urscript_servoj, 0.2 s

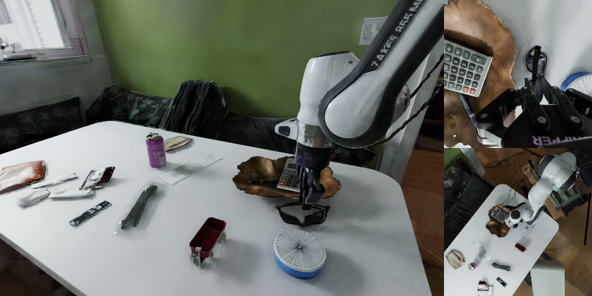R joints 28 22 -12 -137 14 161 -44, 481 123 58, 1 0 -100, -74 67 -1, 26. Camera 253 569 431, 71 -57 -43, -64 -77 -3
servoj([0.4968, 0.3860, -0.2069, -2.3941, 0.2461, 2.8060, -0.7699])
rq_move(178)

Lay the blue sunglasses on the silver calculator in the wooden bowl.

servoj([0.4729, 0.4280, -0.1817, -2.3668, 0.2720, 2.8192, -0.7918])
rq_move(179)
